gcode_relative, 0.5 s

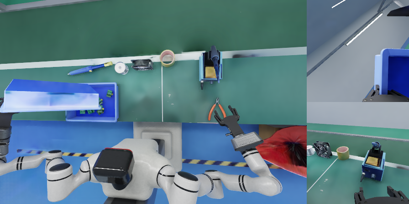R 230 -427 181, 75 29 -60, 36 -93 0, 62. L 311 462 449, 93 -35 8, -19 -66 -73, 5. Camera 294 -203 933, -2 16 -99, -1 -99 -16

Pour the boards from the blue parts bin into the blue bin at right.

T2 G91 G1 X-65.1 Y-0.8 Z-16.1 A-1.0 B-12.2 C0.3 S0.0
